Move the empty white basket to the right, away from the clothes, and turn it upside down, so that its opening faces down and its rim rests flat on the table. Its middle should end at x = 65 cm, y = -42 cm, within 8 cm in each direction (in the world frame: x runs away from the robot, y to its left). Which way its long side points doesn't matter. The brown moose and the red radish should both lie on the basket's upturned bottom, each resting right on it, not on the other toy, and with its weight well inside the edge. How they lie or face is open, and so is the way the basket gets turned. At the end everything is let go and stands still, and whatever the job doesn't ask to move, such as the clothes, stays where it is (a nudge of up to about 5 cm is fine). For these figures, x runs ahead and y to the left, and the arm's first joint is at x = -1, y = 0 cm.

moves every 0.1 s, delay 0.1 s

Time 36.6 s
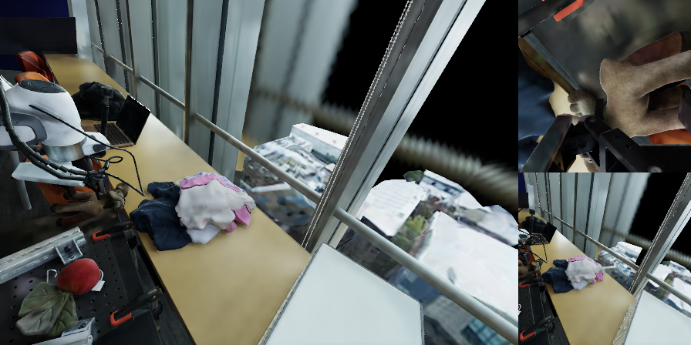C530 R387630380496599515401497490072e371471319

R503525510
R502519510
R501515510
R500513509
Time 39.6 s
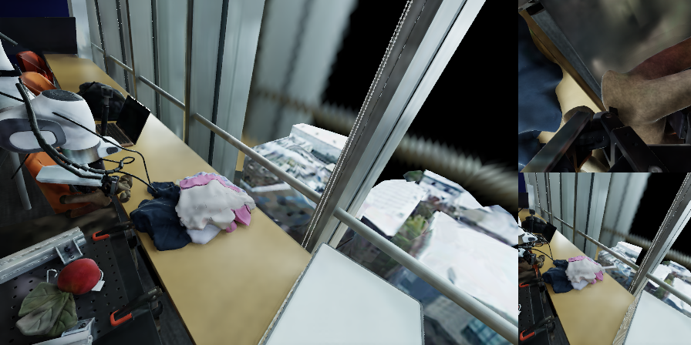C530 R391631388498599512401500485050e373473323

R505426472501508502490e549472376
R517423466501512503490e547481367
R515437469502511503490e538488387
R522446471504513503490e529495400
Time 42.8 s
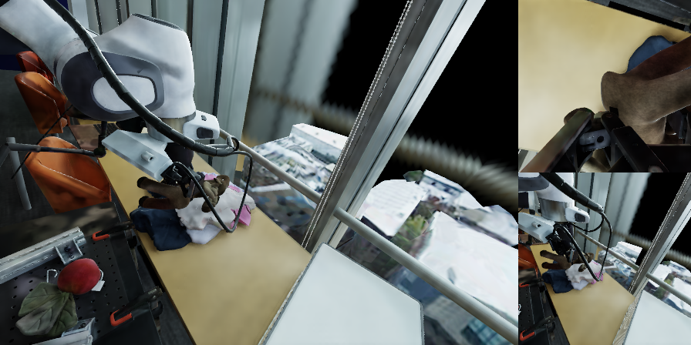C530 R471586350506599513414498551050e387467274

R536493492500509501490
R541492490500510501490
R534493493500507500490
R535494494499508500490
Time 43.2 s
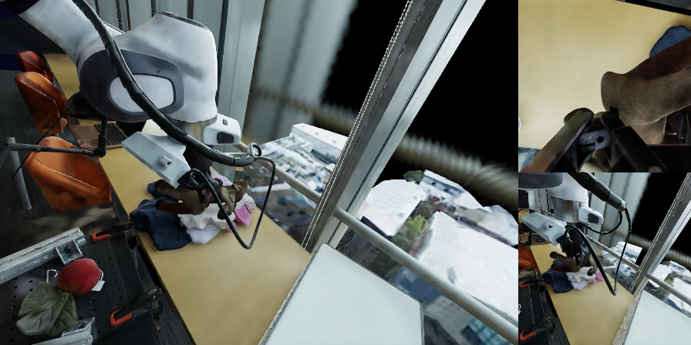C530 R481584346507599513419498558050e389467278

R537494495500508501490
R541494494500510501490
R536495495499508501490
R538495494498507500490
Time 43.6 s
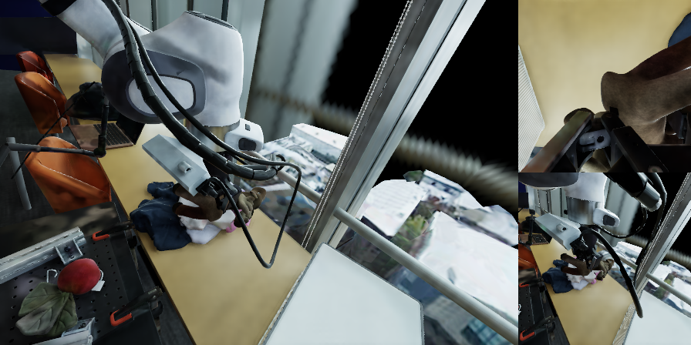C530 R493582341507599513425496567050e391467286

R540496494498507500490
R545496492498507500490
R538497494498506499490
R541497492497506499490e514512553
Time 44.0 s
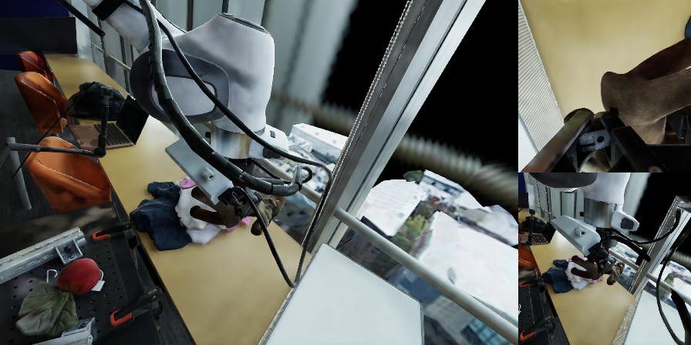C530 R503581338508599514430495572050e394468298

R543498491497506499490
R547498487498507500490
R540499490498506500490
R541500490498506500490
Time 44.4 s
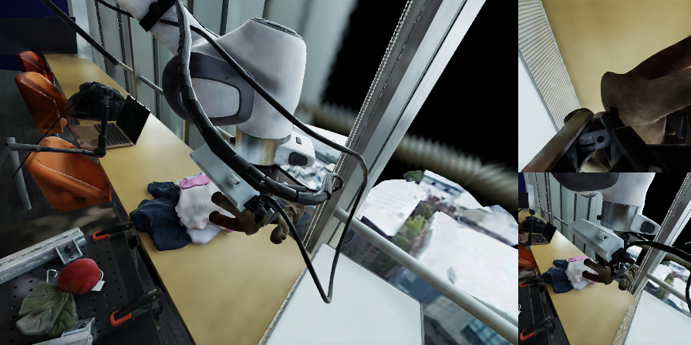C530 R515581334509599512435497576050e399472310

R543501492499507500490
R548500491499508500490
R541500493499506500490
R543501492499506500490
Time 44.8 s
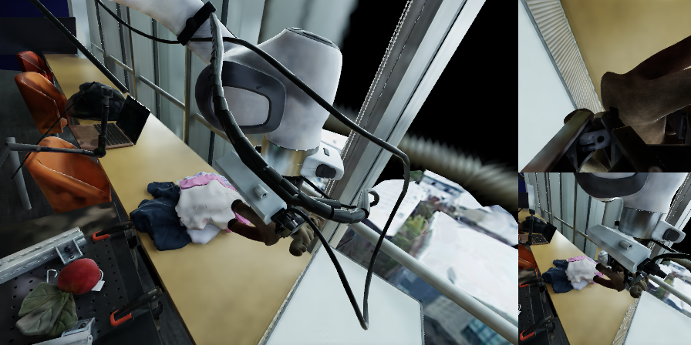C530 R524582330509599511440497580049e405477317

R544501493500507500490
R549501491500508499490
R542500493500506499490
R543501493500506499490
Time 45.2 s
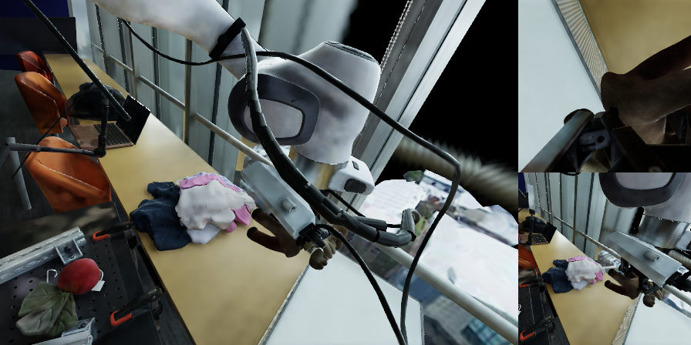C530 R537583325510599510447497585049e415484322

R545501494500507500490
R550500493500508500490
R543499495500507499490e533528497
R545501494500509499490e534530494
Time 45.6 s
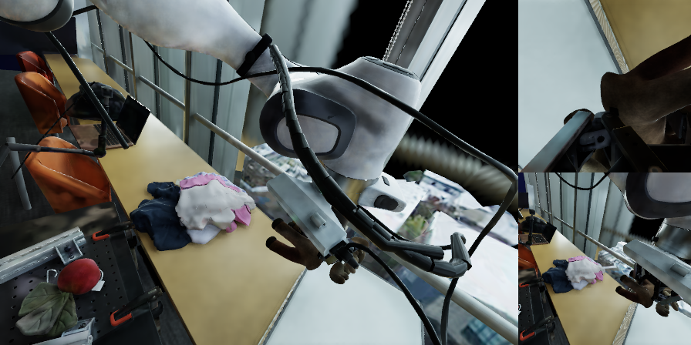C530 R548585320510599509451497587049e424492322

R546501495500510499490
R550501493500511499490
R543499496500510499490
R544505496500510499490
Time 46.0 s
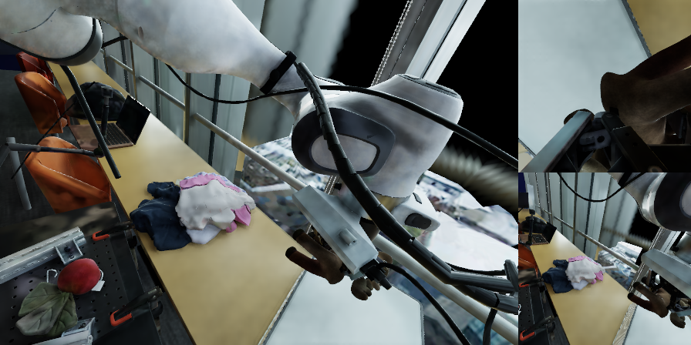C530 R557587316511599508456497590049e433499320

R545510497500510499490
R547512497500510499490
R540510499500508499490
R531514502500506499490
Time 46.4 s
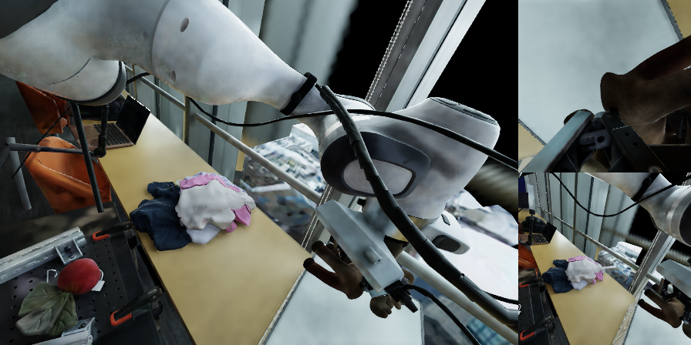C530 R568591312511599507463497593049e441509316

R521516507500504499490
R515515510500503499490
R511512512500503498490
R510507511501503498490
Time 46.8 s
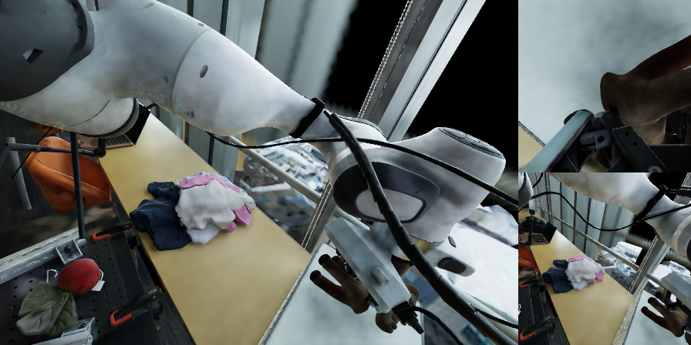C530 R572599311510599506465497593049e447518313

R510503510501503497490
R511501509501503497490
R511500508501503497490
R511501508501503496490
